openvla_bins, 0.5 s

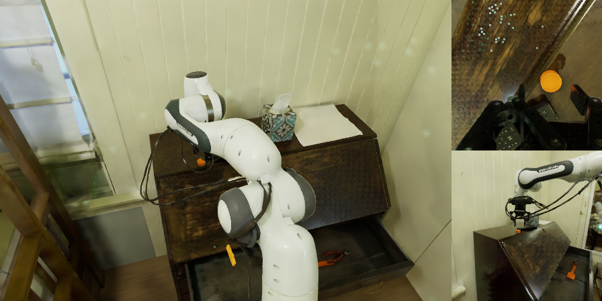R -93 20 1133, 0 75 66, -73 -45 51, 63. Camera 1074, 1 -75 -66

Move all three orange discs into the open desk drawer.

124 128 134 128 128 128 148
